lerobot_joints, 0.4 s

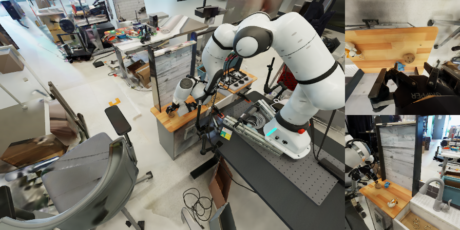R joints 35 54 -7 -107 -62 175 88, 526 345 78, 33 2 -94, -8 100 -1, 89. Camera -109 727 884, 57 -33 -75, -50 -86 0
{"j1.pos": 35.5, "j2.pos": 53.7, "j3.pos": -6.6, "j4.pos": -106.8, "j5.pos": -61.7, "j6.pos": 175.2, "j7.pos": 88.5, "grip.pos": 100}

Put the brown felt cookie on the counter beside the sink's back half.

{"j1.pos": 36.0, "j2.pos": 54.4, "j3.pos": -7.4, "j4.pos": -105.9, "j5.pos": -61.7, "j6.pos": 175.9, "j7.pos": 89.1, "grip.pos": 100}
